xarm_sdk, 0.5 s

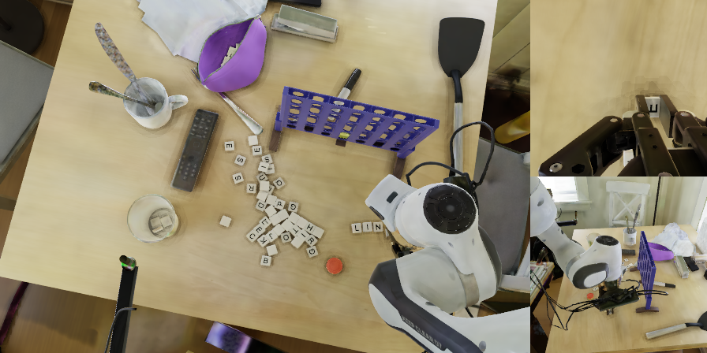R 453 22 25, -2 -3 -100, -89 -45 3, 17. Camera 297 236 1051, 16 6 -99, 39 -92 1
arm.set_servo_cartesian([453.2, 21.9, 25.2, 178.3, -0.9, -63.2])
arm.set_gripper_position(165)

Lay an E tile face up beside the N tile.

arm.set_servo_cartesian([464.1, 27.5, 15.2, 179.7, 0.3, -62.9])
arm.set_gripper_position(1)
